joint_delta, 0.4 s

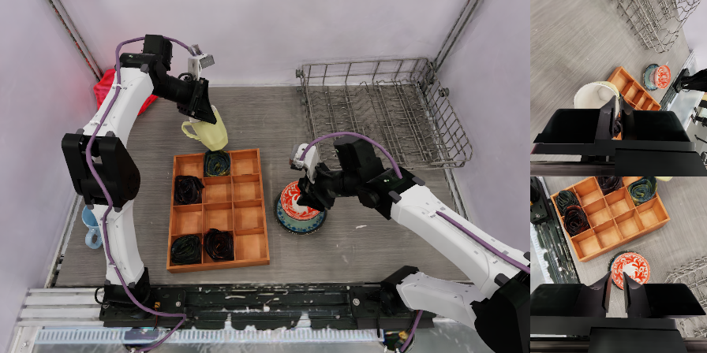R joints 30 67 48 -28 -30 -27, 222 -88 169, 26 74 -62, 94 -34 -2, 20. L joints -7 124 120 -63 44 22, 452 142 193, 20 -72 -67, -65 -60 45, 5. Camera -114 -8 855, 50 1 -87, -1 -100 -2

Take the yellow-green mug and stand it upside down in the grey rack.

R495482424727519771501 L508508482589581249495
